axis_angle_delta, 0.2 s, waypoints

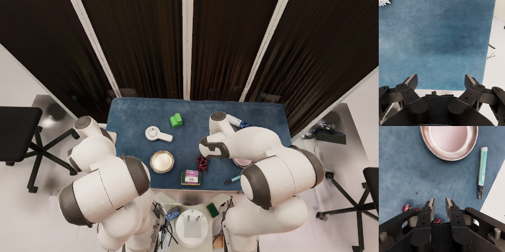R 347 -149 90, -19 -13 -97, -88 -41 23, 20. L 332 448 141, 0 0 -100, -100 1 0, 85. Camera -82 26 1231, 47 0 -88, 2 -100 1

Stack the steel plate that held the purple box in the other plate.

right position: 4.1 -5.0 -0.5; rotation: -0.18 0.43 0.88 10.6
left position: -0.1 0.0 0.1; rotation: 0.91 0.20 0.36 0.4; gripper: 8.5
